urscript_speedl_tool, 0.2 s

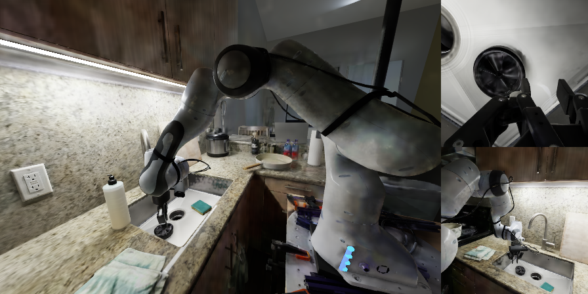R -263 475 535, 0 100 2, 26 2 -97, 35. Camera 429, 0 24 97, 100 2 0

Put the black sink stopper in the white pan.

speedl(in_tool([-0.027, -0.027, 0.137, 0.00, -0.01, 0.00]), a=5)
rq_move(180)
